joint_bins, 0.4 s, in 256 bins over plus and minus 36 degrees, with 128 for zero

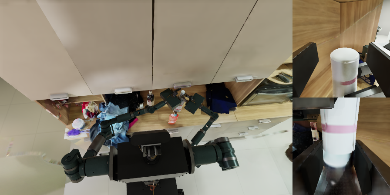R joints -93 105 136 -115 82 93 -79, 490 -307 291, 71 70 -2, 70 -71 0, 30. L joints 28 108 -1 -53 70 13 -133, 495 -297 340, 46 -89 0, -89 -46 0, 55. Camera -135 19 1393, 50 -3 -86, -10 -99 -2

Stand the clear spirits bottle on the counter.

148 129 151 165 112 111 99 0 128 128 128 128 128 128 128 177
